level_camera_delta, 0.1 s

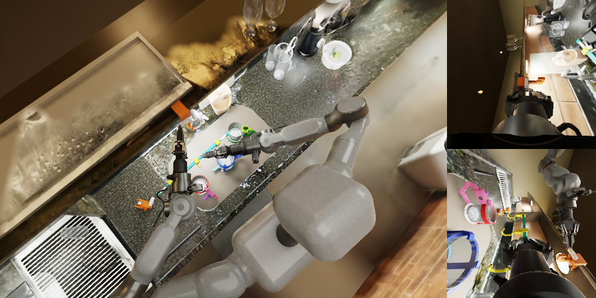R -93 1062 288, -98 -1 -21, 1 -100 1, 12. L -158 864 340, -5 -1 100, 0 100 1, 14. Camera 1272, 0 96 29, 100 0 0

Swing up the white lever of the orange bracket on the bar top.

R500500500500500500488 L499496500490500510486
